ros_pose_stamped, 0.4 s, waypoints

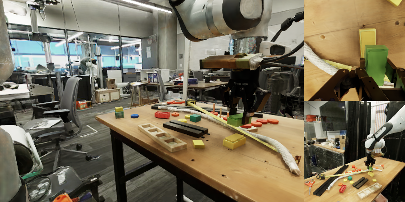R 549 -127 76, -1 2 -100, 23 97 2, 32. Camera 64 -313 227, 64 74 -20, 76 -65 -3
pose: {position: {x: 0.5488, y: -0.1270, z: 0.0760}, orientation: {x: -0.116, y: -0.993, z: -0.011, w: 0.005}}
gripper: {position: 0.0318}

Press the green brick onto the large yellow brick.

pose: {position: {x: 0.5322, y: -0.1260, z: 0.0615}, orientation: {x: -0.069, y: -0.998, z: 0.001, w: -0.002}}
gripper: {position: 0.0004}
